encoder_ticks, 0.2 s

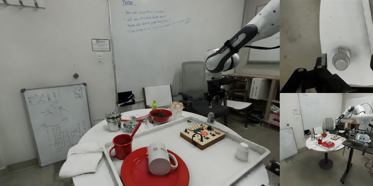R joints -45 58 24 -83 -36 126 12, 609 -318 137, -14 -7 -99, 28 95 -11, 62. Camera 127 485 445, 85 -46 -26, -48 -87 -3
1538,2703,2323,1108,1641,3486,2179,62

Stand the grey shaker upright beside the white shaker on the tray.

1516,2732,2329,1140,1699,3545,2220,62
